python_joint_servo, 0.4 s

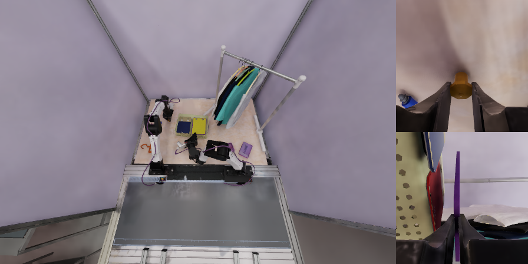R joints 75 128 52 82 67 -95, 267 42 117, 99 14 2, -2 0 100, 6. L joints -1 139 121 -63 2 14, 478 302 25, 16 -5 -99, -26 -97 0, 25. Camera -164 -15 962, 47 3 -88, 1 -100 -3
right.servo_j([1.312, 2.239, 0.901, 1.428, 1.170, -1.665])
right.gripper.move(0.006)
left.servo_j([-0.012, 2.429, 2.111, -1.092, 0.042, 0.248])
left.gripper.move(0.025)

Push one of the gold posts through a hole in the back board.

right.servo_j([1.290, 1.788, 0.674, 1.183, 0.700, -1.230])
right.gripper.move(0.000)
left.servo_j([-0.011, 2.429, 2.161, -1.171, 0.042, 0.241])
left.gripper.move(0.008)
